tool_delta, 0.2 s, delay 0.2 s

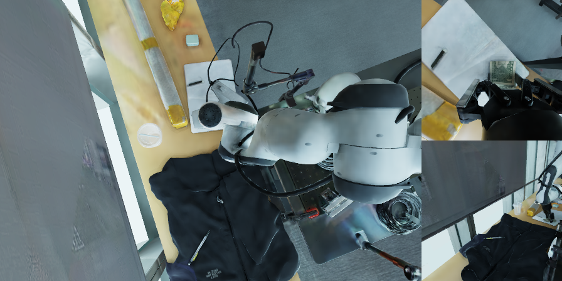R 52 1060 270, 17 96 24, 81 0 -59, 68. Camera 1076, 0 99 16, 100 0 0

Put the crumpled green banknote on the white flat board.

R500501500500500500520
